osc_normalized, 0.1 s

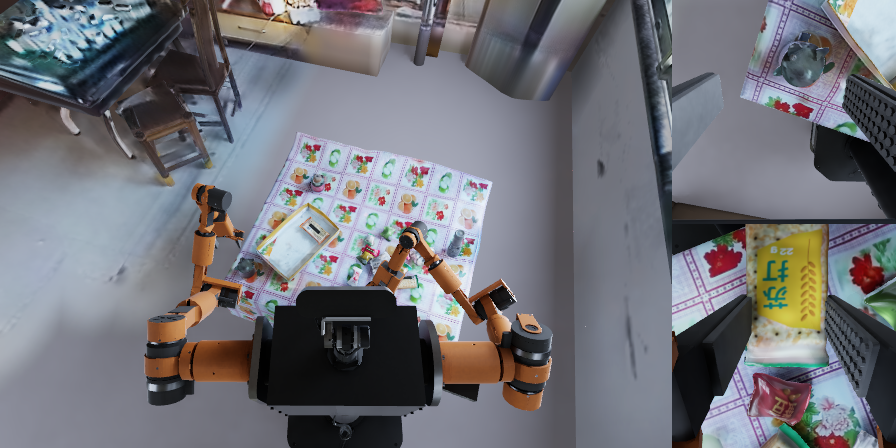R 281 -104 90, -31 26 -92, 65 76 -1, 43. L 453 408 209, -2 1 -100, 1 -100 -1, 72. Camera -143 2 1418, 49 2 -87, 1 -100 -2

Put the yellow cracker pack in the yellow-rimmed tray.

[-0.002, 0.002, 0.030, 0.000, 0.000, 0.000, -0.10, 0.000, 0.000, 0.000, 0.000, 0.000, 0.000, -0.98]
